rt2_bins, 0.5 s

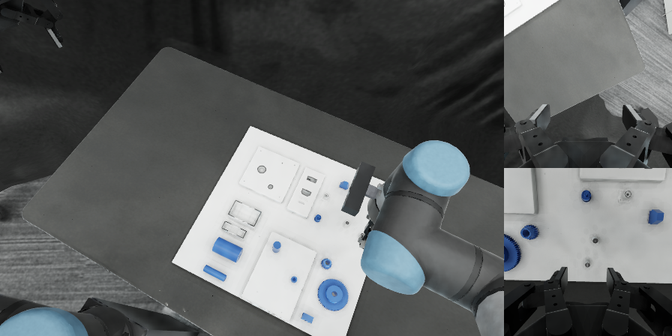R 435 -139 74, 0 0 -100, 100 0 0, 48. L 351 470 363, -1 0 -100, -87 50 1, 85. Camera 154 -10 766, 39 19 -90, 44 -90 0

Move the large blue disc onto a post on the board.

0 74 133 126 128 128 128 111 128 128 129 128 127 128 1
